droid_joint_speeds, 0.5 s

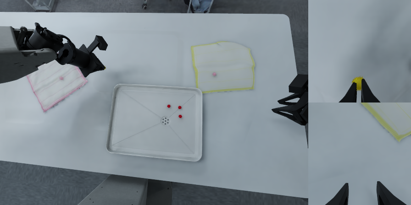R joints -63 -93 95 102 -39 -27 40, 419 -522 118, 18 24 -95, 79 -61 -1, 34. L joints 64 50 -93 -101 74 54 -6, 548 130 77, 19 -23 -95, -78 -63 0, 5. Camera 323 -145 541, 19 8 -98, 8 -99 -7

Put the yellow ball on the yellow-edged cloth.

[0.00, 0.00, 0.00, 0.00, 0.00, 0.00, 0.00, 0.62, 0.03, -0.28, -0.03, 0.12, 0.21, -0.05, -0.24, 1.00]
